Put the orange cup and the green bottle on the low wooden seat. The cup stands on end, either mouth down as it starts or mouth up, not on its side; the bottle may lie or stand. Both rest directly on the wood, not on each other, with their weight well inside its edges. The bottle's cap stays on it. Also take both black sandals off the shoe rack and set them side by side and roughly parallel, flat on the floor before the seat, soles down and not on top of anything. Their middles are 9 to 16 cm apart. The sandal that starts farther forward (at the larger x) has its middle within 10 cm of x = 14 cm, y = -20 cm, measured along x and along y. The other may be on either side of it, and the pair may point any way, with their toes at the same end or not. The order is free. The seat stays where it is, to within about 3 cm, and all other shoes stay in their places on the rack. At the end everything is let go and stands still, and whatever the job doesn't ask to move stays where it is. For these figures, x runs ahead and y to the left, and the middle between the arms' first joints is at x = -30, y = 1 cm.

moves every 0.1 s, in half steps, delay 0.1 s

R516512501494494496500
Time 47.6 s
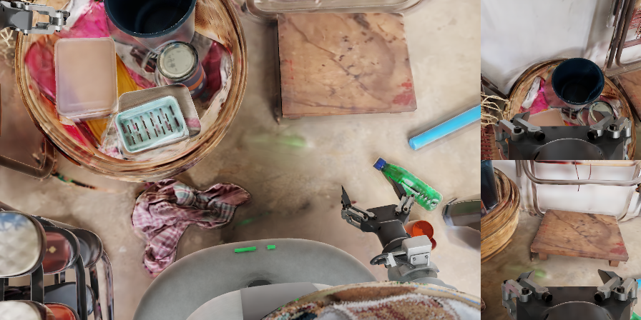C575 R563749306485556581598499518097e594676162 L423672357512582557597502477096e385578234

R532524501488488489500
R552532504487482483500
R558538505485478481500e586494548
R566542505483476481500e594490556
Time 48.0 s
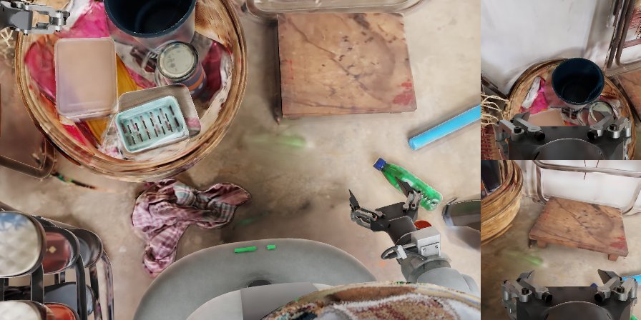C575 R570756305482565573595493530097e604676167 L423672357512582557597502477096e385578234

R566540507481476481500
R566540505481476479500
R564540507483476479500
R566542505483476479500
